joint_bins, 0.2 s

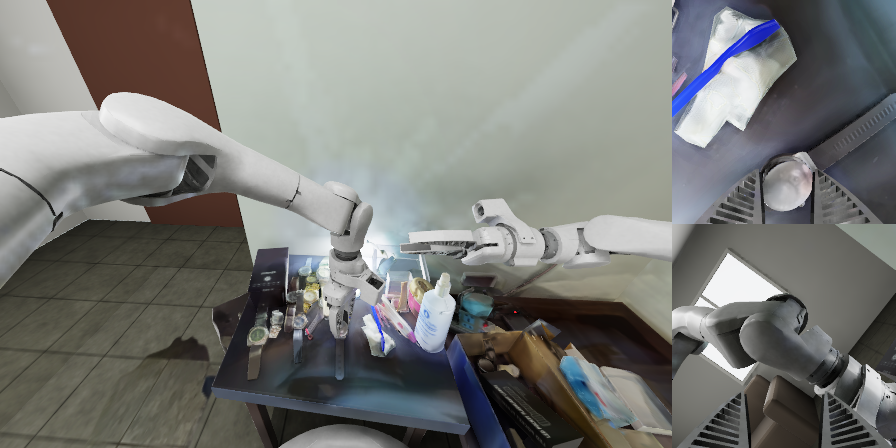R joints 35 -79 -108 -91 100 -31 77, 438 -126 320, 0 100 0, 58 0 -82, 58. L joints -51 12 124 -90 -33 31 -57, 456 11 29, -6 4 -100, -82 57 7, 39. Base. Camera 43 26 618, 84 0 -54, 0 -100 0

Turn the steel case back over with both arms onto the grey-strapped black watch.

128 128 128 128 128 128 128 126 128 128 128 128 128 128 128 101 128 128 128
